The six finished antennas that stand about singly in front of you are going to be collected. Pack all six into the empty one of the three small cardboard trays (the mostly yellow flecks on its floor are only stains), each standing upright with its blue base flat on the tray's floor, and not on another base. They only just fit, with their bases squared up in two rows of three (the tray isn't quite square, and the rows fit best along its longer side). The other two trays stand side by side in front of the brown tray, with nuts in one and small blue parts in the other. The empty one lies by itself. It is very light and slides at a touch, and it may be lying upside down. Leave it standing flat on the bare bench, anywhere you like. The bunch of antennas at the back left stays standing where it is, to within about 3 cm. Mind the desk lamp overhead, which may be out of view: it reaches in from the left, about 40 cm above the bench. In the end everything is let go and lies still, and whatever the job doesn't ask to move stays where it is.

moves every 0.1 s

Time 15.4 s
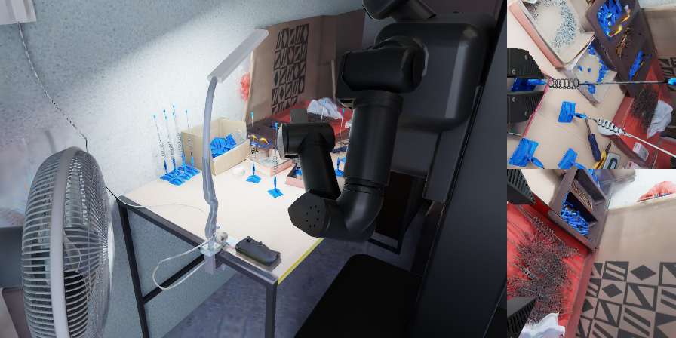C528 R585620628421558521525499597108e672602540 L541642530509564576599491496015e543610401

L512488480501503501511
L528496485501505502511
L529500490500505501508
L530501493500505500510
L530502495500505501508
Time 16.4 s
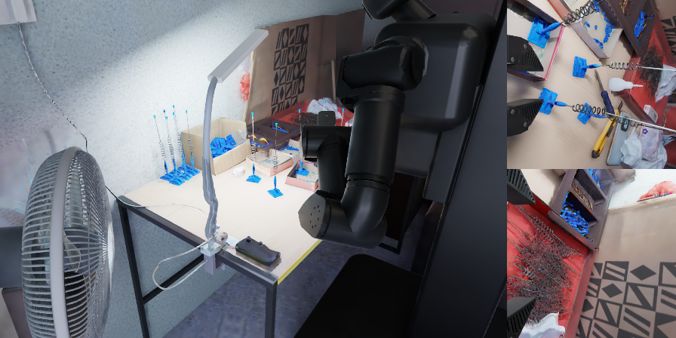C528 R585620628421558521525499597108e672602540 L562642522517564575598494483038e544605392

L512500498
L511500498500502500500
L509499498
L508499499
L509499499500502500500
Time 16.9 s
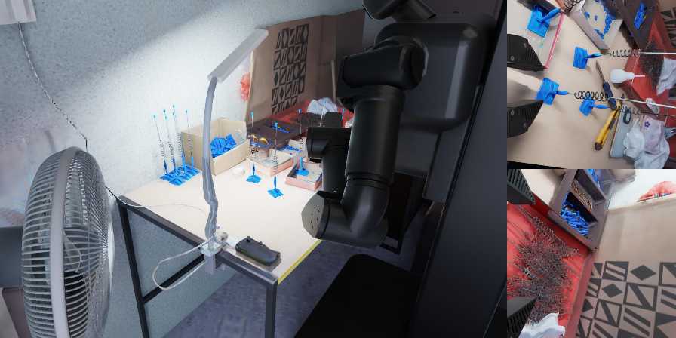C528 R585620628421558521525499597108e672602540 L567643521518564574598494481039e544605392

L509499499e494498500
L505498499e494498499
L502499499
L501498500
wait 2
L501498500
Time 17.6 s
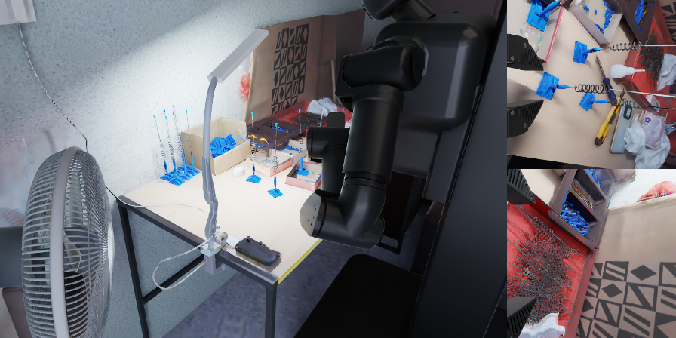C528 R585620628421558521525499597108e672602540 L568643521519564574598494480039e543605392

hold
hold
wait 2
L503504512501501501491
L505507521501501501491
L505510521499501500493
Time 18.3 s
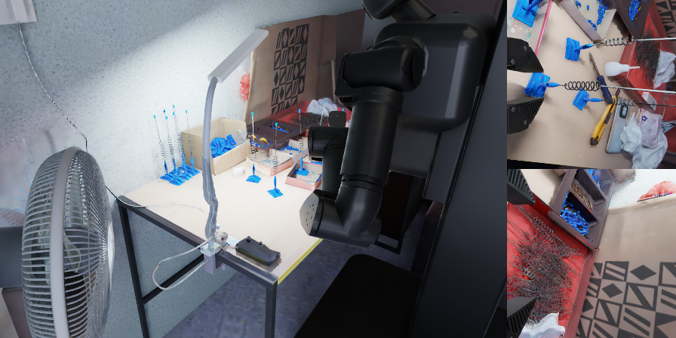C528 R585620628421558521525499597108e672602540 L570643526520563575598495478032e543608397

L503509515
L502506513500500501493
L502506511500500500493
L502506510499500500495
L501505508
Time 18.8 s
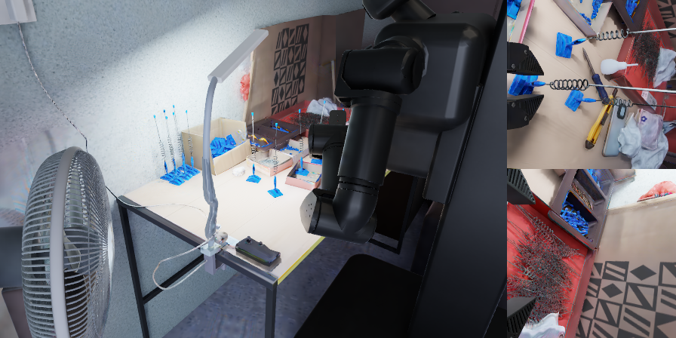C528 R585620628421558521525499597108e672602540 L572645532520563575597496478026e544612404

L500505507
L499505505
L500505505
L500504506
L500504506
